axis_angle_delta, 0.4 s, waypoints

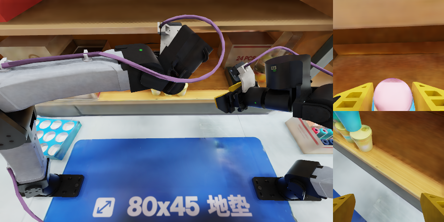R 258 -196 204, 65 51 -56, 62 -79 1, 71. L 325 -1 305, 97 5 -26, 5 -100 -2, 41. Camera -82 -3 555, 60 2 -80, 1 -100 -1

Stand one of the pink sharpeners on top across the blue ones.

right position: 0.0 0.0 0.0; gripper: 7.2
left position: 1.4 -0.7 -0.7; rotation: -0.68 0.03 -0.73 2.8; gripper: 0.0
